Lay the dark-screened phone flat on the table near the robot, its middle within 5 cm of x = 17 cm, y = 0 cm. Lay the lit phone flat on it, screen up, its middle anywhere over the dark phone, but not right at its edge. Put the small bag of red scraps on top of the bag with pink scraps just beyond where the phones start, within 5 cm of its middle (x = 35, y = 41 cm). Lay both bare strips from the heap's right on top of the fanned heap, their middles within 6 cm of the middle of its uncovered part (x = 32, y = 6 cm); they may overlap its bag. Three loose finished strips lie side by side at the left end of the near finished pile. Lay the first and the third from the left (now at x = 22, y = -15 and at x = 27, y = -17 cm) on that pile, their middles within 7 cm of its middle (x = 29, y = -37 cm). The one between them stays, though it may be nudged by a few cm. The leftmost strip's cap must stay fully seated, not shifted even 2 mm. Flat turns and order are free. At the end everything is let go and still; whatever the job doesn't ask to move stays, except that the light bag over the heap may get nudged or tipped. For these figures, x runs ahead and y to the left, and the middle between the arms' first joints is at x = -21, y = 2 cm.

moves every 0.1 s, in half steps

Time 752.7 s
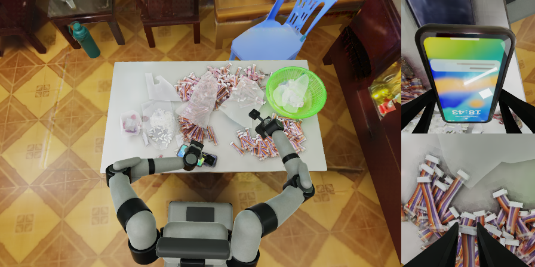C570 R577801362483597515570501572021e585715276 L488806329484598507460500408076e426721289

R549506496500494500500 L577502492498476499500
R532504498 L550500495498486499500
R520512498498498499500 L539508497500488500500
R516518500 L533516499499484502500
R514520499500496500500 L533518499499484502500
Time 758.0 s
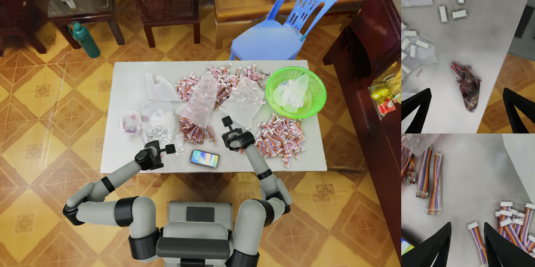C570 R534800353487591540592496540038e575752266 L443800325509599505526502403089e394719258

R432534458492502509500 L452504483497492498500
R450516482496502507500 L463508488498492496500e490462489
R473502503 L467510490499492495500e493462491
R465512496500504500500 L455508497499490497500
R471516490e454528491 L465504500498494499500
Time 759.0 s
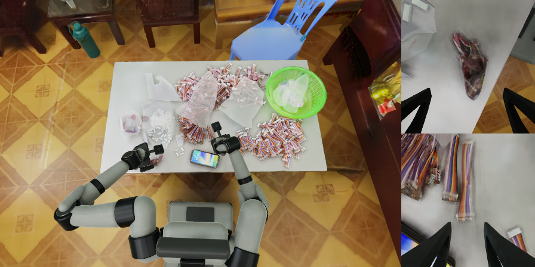C570 R522809350486592536593500536038e557766263 L433805324512599505533500406089e391713255

R491506499496498500500e479506504 L503512499e505500508
R490508497494498499500 L501514498e505498508
R489510496493498500500 L502510501
R496508495 L502500508
R495500497
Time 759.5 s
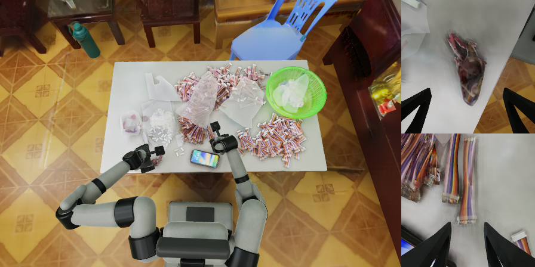C570 R521811350487594533593500536038e554766264 L433808323513599503533499406089e392714256

R497498498
R497498498
R497498498
R497498498
R498500496
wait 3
R498508503 L500512500500496500494
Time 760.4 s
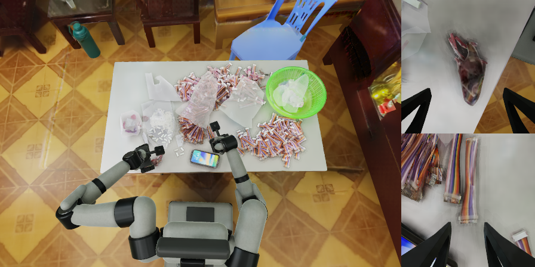C570 R520811349487594532593501537038e554766264 L433808323513599503533499406088e392715256

R497518505 L498524499500494500494
R500516504 L497520501502496501489
R499512506 L499518497500496500489
R498512511 L500518500500496500489
R498516508e487506495 L497520501500496500489
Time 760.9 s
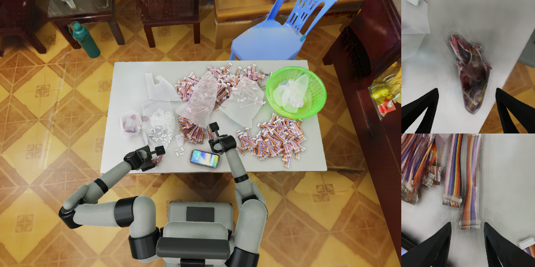C570 R520815350487594531593500537038e554766265 L433812323513599504536499407068e393718256

R499508506e487508495 L498514499499498502489
R495506501 L497510501502498501492
R496510500 L500510500
R496510502 L498514499
R498512503 L500514500
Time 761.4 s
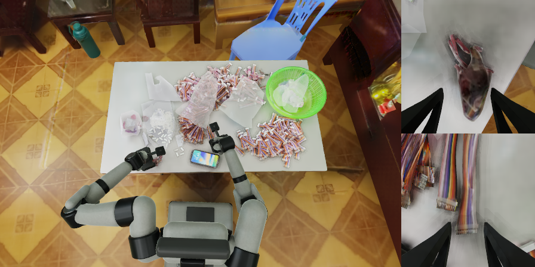C570 R521817351488594532593500537038e553766264 L433815323513599504537499407058e393720256

R495510504 L500512500
R496506502 L498508499
R496502502 L498506499
R496502502 L497504501
R496502502
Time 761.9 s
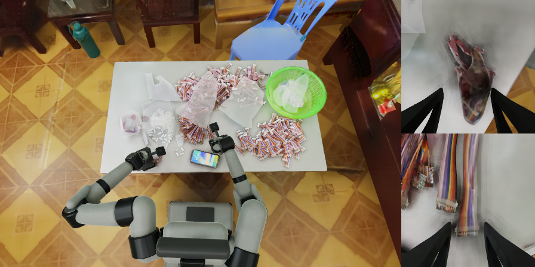C570 R520818351487594532593500537038e552766264 L433816324513599504537499407058e394721257

R496500502
hold
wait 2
R500502500500502500495 L500500500499500502495
R500502500500502500495 L500500500500500500495
R502500501501500498491 L500500500500500500491
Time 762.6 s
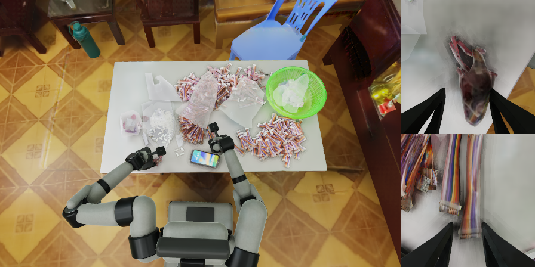C570 R519818351486594532593501537033e552767264 L433816324513599505537500407052e394721257

R503500499501500498491 L498500496497500501491
R504500500501500498491 L498500499499500502491
R502500501500500500491 L498500499500500500491
R502500501500500500491 L498500499500500500491
R502498501500500500491 L501500498500500500491
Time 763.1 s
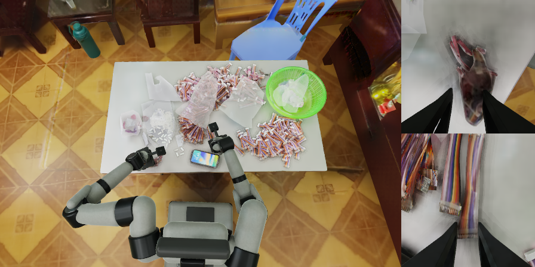C570 R519818351486594532593501537024e552767264 L433816324512599505537500407034e394721257

R502500501500500500495 L503498499500500500491
R502500501500500500495 L503498499500500500491
R502500501500500500495 L500500500500500500491
R502500501500500500505 L500500500500500500491
L500500500500500500491
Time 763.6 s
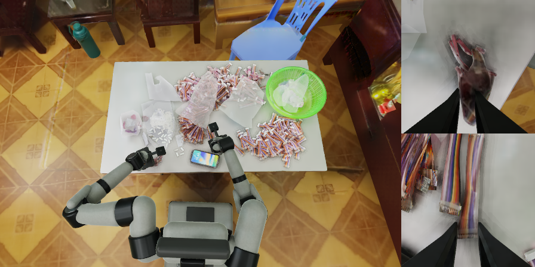C570 R519818351486594532593501537024e552767264 L433816324512599505537500407016e394721257

L500500500500500500492
L500500500500500500493
L500500500500500500495
L500500500500500500495
L500500500500500500495
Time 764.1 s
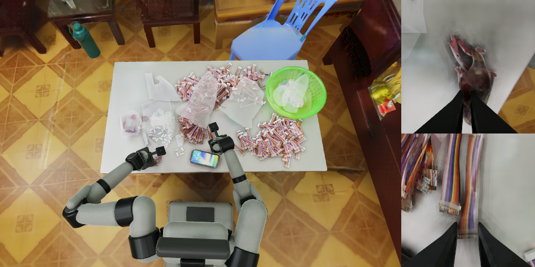C570 R519818351486594532593501537024e552767264 L433816324512599505537500407008e394721257

L500500500500500500495
L500500500500500500506
hold
hold
hold
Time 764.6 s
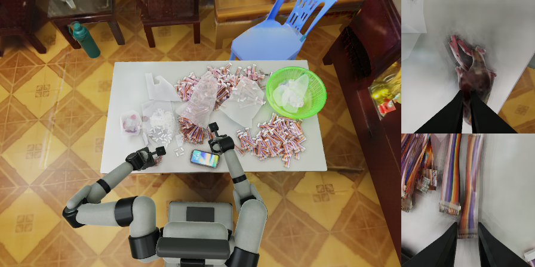C570 R519818351486594532593501537024e552767264 L433816324512599505537500407008e394721257

R506490501 L500476500501488498500
R512480503 L500452500501476498500
R517464499502500501500 L500434504505468499500
R516454493503500502500 L493430508506464501500
R507444492507500504500 L489440510504464500500
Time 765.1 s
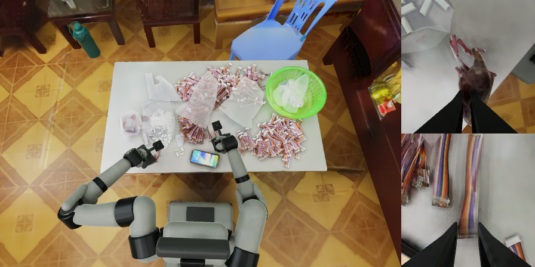C570 R524811351487593534593499536024e555766264 L434803325513599510558501418008e392717256

R503446490505500503500 L489450514503464499500
R498446492507500504500 L481466528503464499500
R497442498508500502500 L479476539503464499500e507510516
R481448500506494501500 L472490551504462498500e513520522
R466454503504488500500 L472492560505464499500
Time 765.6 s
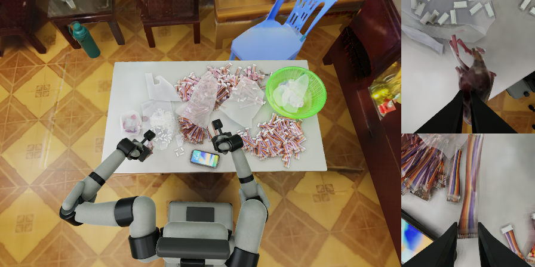C570 R521800350483591538592501538024e558765264 L428797333509598516581502441008e393719259

R455466506501486498500 L470496566505464499500
R445480502498484499500 L473500565504464498500
R444488504498484496500 L477500563505464496500
R438490503498484496500 L477498563505464496500e530528536
R440490504497484498500 L475500562504464498500e534520541
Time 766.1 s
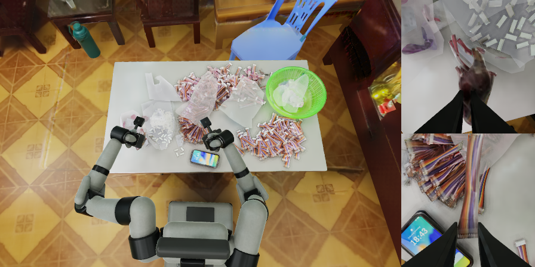C570 R509797351480592534587500550024e556760271 L419797348503598521595503470008e400729266

R441490505497484498500 L470496566505464499500
R440490507497484498500 L477496566505466496500
R436490506498484499500 L476496567505464496500
R439498508498482499500 L477496566504466498500
R443502510498482499500 L482498562504468498500
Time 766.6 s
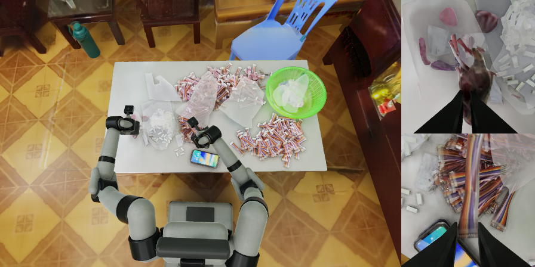C570 R495799352479594527579500561024e552754279 L410796364498597525600502501008e410733277

R464498509500488500500e483484518 L493498540503480499500
R474504512502494501500e481500505 L502508529502484497500
R477518507 L494516526499482497500e533492531
R476522502 L486512531501480498500
R480514502 L496496530505486499500
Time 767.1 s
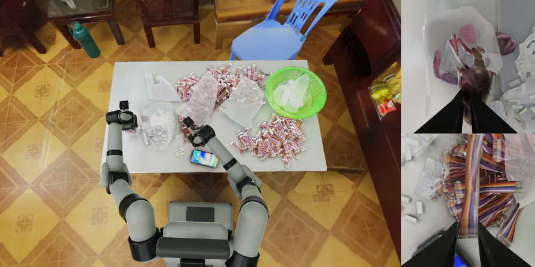C570 R492803354479594526577500564024e549752281 L407799371494597525598501518008e419735285

R485508502 L505498524504494498500
R486506504 L500512512
R489506503 L499516506501498498500
R489502503 L505512508e511510502
R487502502 L503510506
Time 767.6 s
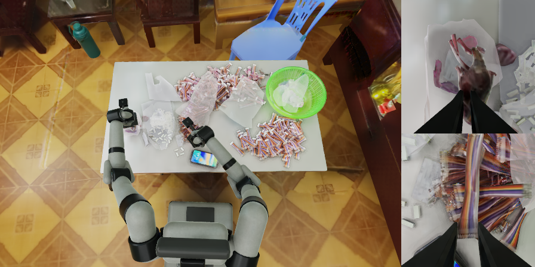C570 R491806354478594526577500564024e548752282 L406800374493596527598501521008e422733287

R489502503 L507512504
R489502503 L505512503
R488500505 L503514502500498500500
R487498502 L503506506
R488494500 L504502505
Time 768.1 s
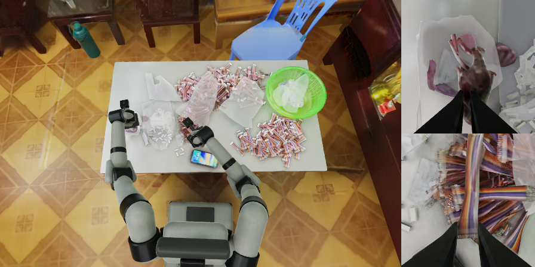C570 R491808355479594526577500564024e548752282 L407803374495596526598500521008e423733288

R488492500
R488492500
R488492500
R491494499
R496496500
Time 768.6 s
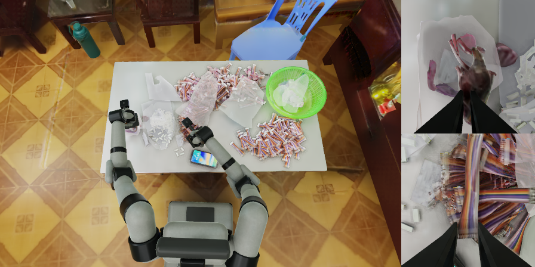C570 R490808355478594526577500564024e547752282 L407803374495596526598500521008e423733288

hold
hold
R500500500500500500521 L500498500500500500534
R500500500500500500521 L498498499500500500534
R500500500500500500515 L500500500500500500523
L500500500500500500505
